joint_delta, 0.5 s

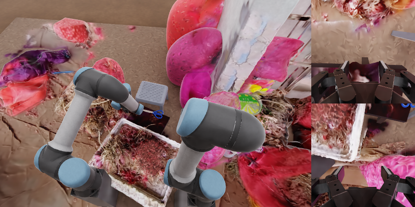R joints -194 -82 145 -153 -88 -94, 362 -246 594, 1 2 -100, 98 -18 1, 70. L joints -200 -26 94 -158 -90 270, 640 207 344, 1 0 -100, 94 -35 1, 56. Camera -171 -45 1630, 57 2 -82, 8 -100 3

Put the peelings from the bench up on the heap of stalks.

R500500500500500500501 L577403591420508307460
